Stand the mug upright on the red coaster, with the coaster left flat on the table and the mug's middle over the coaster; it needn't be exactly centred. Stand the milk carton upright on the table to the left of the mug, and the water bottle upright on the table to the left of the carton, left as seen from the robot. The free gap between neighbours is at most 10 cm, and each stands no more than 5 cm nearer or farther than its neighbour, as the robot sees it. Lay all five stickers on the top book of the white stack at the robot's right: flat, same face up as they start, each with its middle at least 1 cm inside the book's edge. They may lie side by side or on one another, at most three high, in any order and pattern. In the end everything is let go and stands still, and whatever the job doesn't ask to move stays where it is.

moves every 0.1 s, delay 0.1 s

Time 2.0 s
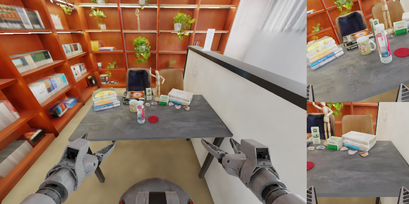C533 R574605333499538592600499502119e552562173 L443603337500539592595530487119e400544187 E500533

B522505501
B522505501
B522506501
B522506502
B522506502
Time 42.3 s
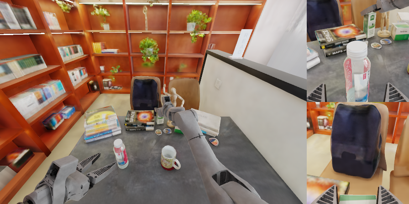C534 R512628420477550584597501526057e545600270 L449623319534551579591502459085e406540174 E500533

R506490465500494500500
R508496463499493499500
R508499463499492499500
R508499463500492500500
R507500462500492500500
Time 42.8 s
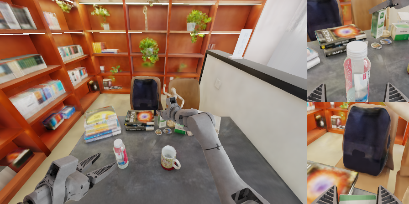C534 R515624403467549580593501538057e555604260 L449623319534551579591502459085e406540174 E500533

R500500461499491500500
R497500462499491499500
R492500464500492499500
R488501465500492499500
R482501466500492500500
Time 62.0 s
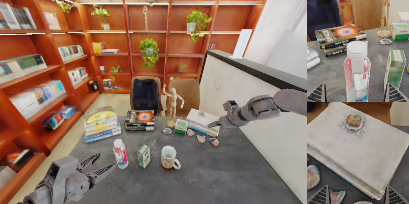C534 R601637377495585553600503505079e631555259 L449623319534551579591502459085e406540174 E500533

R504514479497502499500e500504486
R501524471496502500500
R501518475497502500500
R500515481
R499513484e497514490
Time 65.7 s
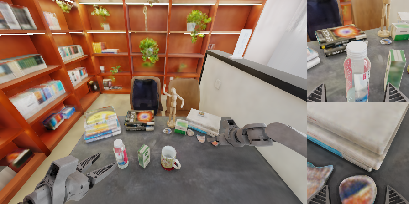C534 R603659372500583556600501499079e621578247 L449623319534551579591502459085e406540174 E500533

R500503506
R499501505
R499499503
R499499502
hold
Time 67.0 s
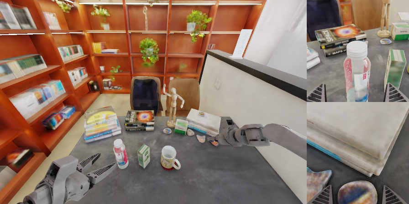C534 R604660374500582558600501499068e620579248 L449623319534551579591502459085e406540174 E500533

R499502498499500501494
R501502498499500500494
R500501499500500500494
R500500500500500500494
R501500499500500500494
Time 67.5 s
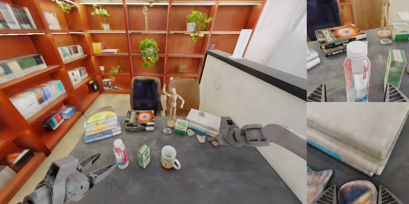C534 R603661374499582558600502499057e620579248 L449623319534551579591502459085e406540174 E500533

R500500499500500500494
R500501499500500500495
R500500500500500500495
R500500500500500500507
R499488496
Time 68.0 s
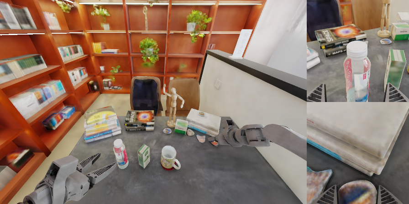C534 R603661374499582558600502499056e621579248 L449623319534551579591502459085e406540174 E500533

R499475492
R499470493
R497471494
R497469499
R497468502
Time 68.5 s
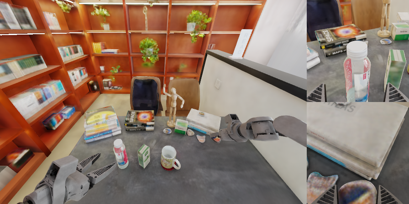C534 R602646372499582558600502498056e623574248 L449623319534551579591502459085e406540174 E500533

R499468508e500497514
R501465515e499498519
R503469523
R507473529
R510476533
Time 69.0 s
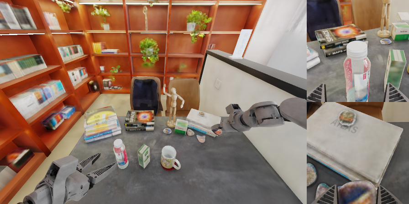C534 R602635377499583556600502499056e624572257 L449623319534551579591502459085e406540174 E500533

R512478537502502500500
R512481538
R512483539
R511488539
R510491539
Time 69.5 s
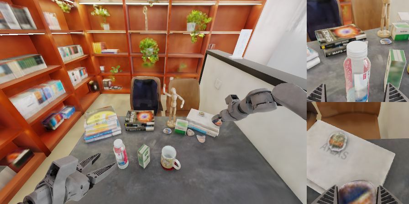C534 R608631393500583556600502498056e620570271 L449623319534551579591502459085e406540174 E500533

R510496537e492492529
R510499536e492491527
R509493526
R505495523
R505504521
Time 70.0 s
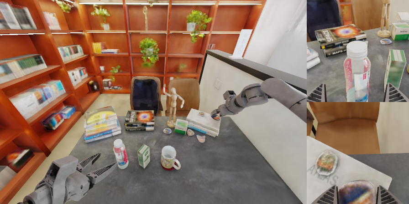C534 R612632405500582557600502498056e616569281 L449623319534551579591502459085e406540174 E500533

R505504521
R503499515
R501501510
R501505507
R500507506e501497501
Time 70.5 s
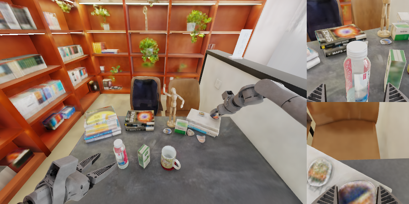C534 R614636411500582557600502498056e614569286 L449623319534551579591502459085e406540174 E500533

R501505505e502496501
R503499507
R502500506
R501502504
R501502504
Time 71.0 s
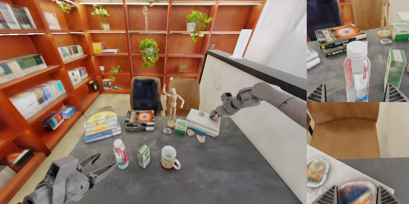C534 R614639412500582557600502497056e613568286 L449623319534551579591502459085e406540174 E500533

R501502504
R500500504
R500498504
R500497503
R500497503
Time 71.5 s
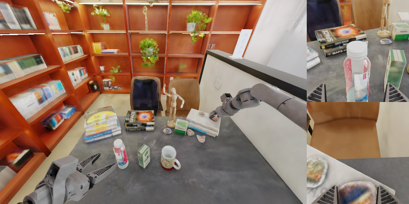C534 R614641412500582557600502497056e613569286 L449623319534551579591502459085e406540174 E500533

R500497503
R500497503
R500499502
R500499501
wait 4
R500500500500500500524
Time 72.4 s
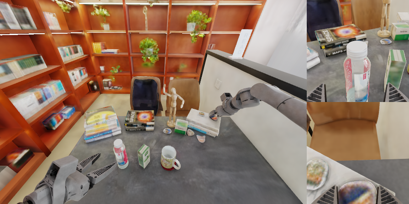C534 R614640413500582558600502497056e613569287 L449623319534551579591502459085e406540174 E500533

R500500500500500500524
R500500500500500500515
hold
hold
hold
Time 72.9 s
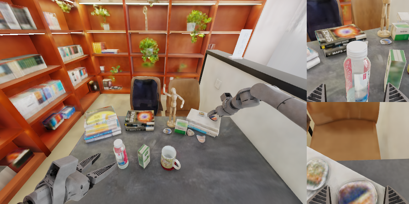C534 R614640413500582558600502497079e614568286 L449623319534551579591502459085e406540174 E500533

hold
R499491491
R498482482500498500500
R496485472499493499500
R495492467498489498500
R492495465497487499500
R493496465497486499500
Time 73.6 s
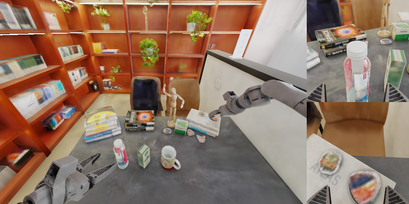C534 R610632402492582557599502511079e622563277 L449623319534551579591502459085e406540174 E500533

R494497466498486498500
R493498467498486498500
R491501467498486498500
R490503468498486498500e510488477
R488506466498486499500e508490477
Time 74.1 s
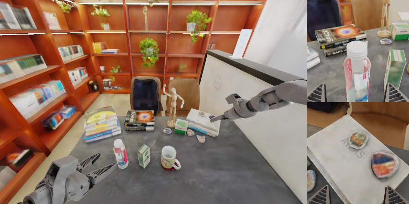C534 R606629389481583552594501534079e629555267 L449623319534551579591502459085e406540174 E500533

R485512463497485499500
R486519463496484498500
R487516469497483498500
R491510482498490500500
R491518484498491500500
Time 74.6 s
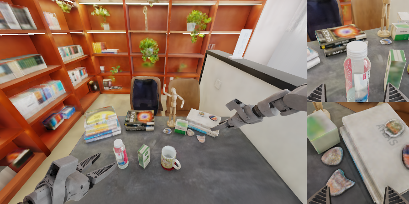C534 R599633374469585542581501558079e632551259 L449623319534551579591502459085e406540174 E500533

R492519488499489499500e495519498
R491518489498489500500e493524499
R492517489497495501500
R494513495499497501500
R496509499500496500500
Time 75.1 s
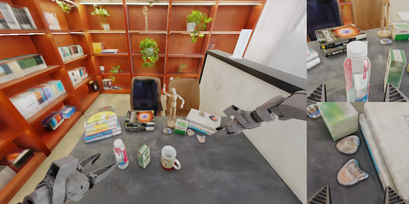C534 R596640371465586536573501569079e630557258 L449623319534551579591502459085e406540174 E500533

R496510499499495500500e492520503
R496505502500496500500e491522503
R494507499500498502500
R496510496499498501500
R498507498499497500500
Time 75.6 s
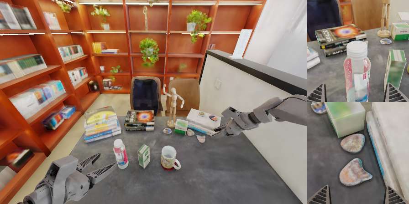C534 R595644370462586533568501573079e628563259 L449623319534551579591502459085e406540174 E500533

R497505500e494513502
R498502503501498500500e493514502
R496505498
R498504497
hold
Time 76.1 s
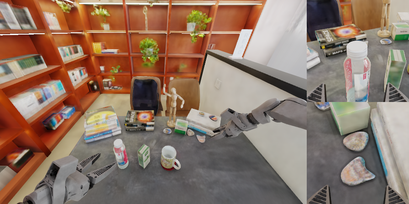C534 R594646370461587532565501576079e625568260 L449623319534551579591502459085e406540174 E500533

hold
R493512506
R488521511
R485519514
R491510513
R492508511
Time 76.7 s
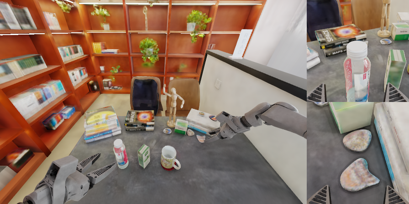C534 R590654373461587531565502576079e622573263 L449623319534551579591502459085e406540174 E500533

R493508510
R493507509
R495506507
R496505506
R497504505
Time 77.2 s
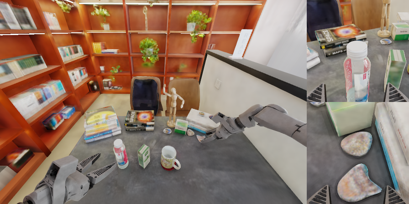C534 R587657376461587531565502576079e619576266 L449623319534551579591502459085e406540174 E500533

R498503505
R498503505
R498504504
R497504504
R498502503
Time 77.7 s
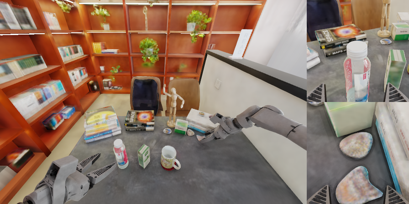C534 R586659377461587531565502576079e618577267 L449623319534551579591502459085e406540174 E500533

R500500503
R501499502
hold
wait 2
R500501502500500500495
R499502502500500500495
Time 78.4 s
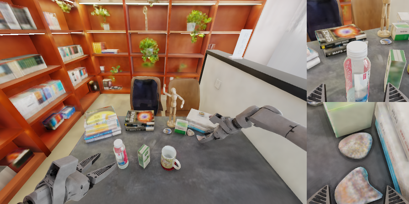C534 R586660377461587532565502576078e617577267 L449623319534551579591502459085e406540174 E500533

R499502502500500500494
R499502501500500500494
R500502501500500500495
R500501500500500500494
R500501500500500500495
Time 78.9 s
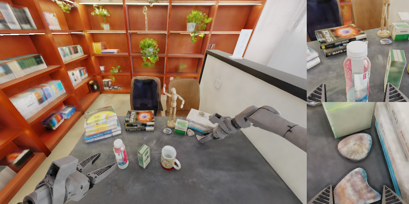C534 R585660378461587532565501576069e617578268 L449623319534551579591502459085e406540174 E500533

R500501499500500500495
R500501499500500500507
hold
R503488496
R505475493
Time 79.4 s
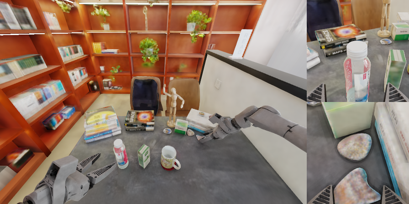C534 R585660378461586532565501576069e617577268 L449623319534551579591502459085e406540174 E500533

R503468491499502500500
R498468490
R498469497499503500500
R499469504500504500500
R501471516500504500500
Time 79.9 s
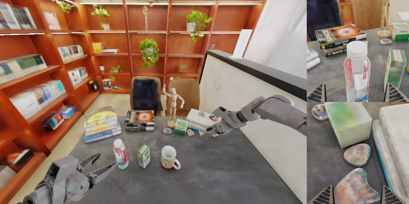C534 R586644376463587533569502573069e621572268 L449623319534551579591502459085e406540174 E500533

R504473525501504500500
R507474531501504501500
R508476532501503501500
R509480535501504500500
R509484537501504500500
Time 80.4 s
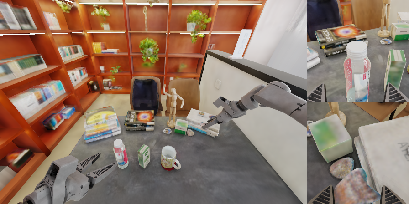C534 R589636387465587534572502569069e619569277 L449623319534551579591502459085e406540174 E500533

R504488524
R504492522502502501500
R506500521
R505502520500501501500
R502497515
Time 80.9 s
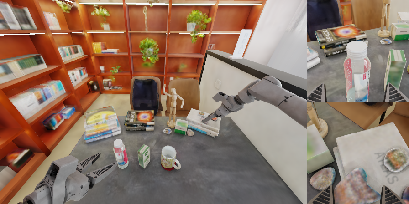C534 R593635399467587536575502566069e614568286 L449623319534551579591502459085e406540174 E500533

R500500510
R500505506501501500500
R500508504
R500508503
R501507502
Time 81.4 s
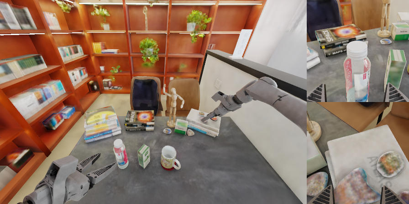C534 R593637402467586537576501565069e611569289 L449623319534551579591502459085e406540174 E500533

R501506502
R501505502
R500505502
R501504503
R501502502
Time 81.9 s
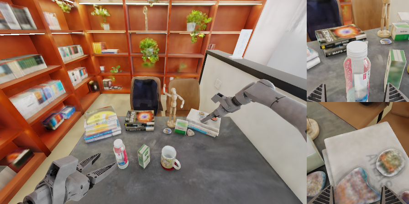C534 R594640403467587537576502565069e610569289 L449623319534551579591502459085e406540174 E500533

R500500502
R500499502
R500498502
R500498501
R500498501
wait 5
R499500500500500500516
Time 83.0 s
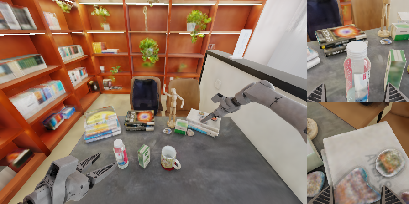C534 R594640403467587537576501565069e610570290 L449623319534551579591502459085e406540174 E500533

R499500500500500500516
R500500500500500500510
hold
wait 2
R500490493500502500500
R501479485501503501500
